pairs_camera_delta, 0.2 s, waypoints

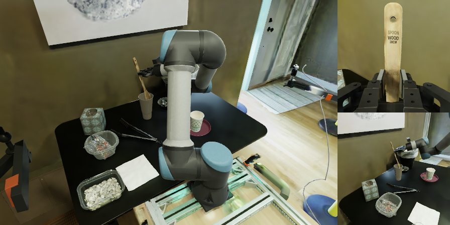R -168 -245 1233, -88 1 48, 40 -53 75, 19. Camera 852, 1 -81 -58

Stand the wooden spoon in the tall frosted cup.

position x=-2 y=+18 z=+11 rotation rx=-0.5 ry=+0.0 rz=+0.0 grip=-19
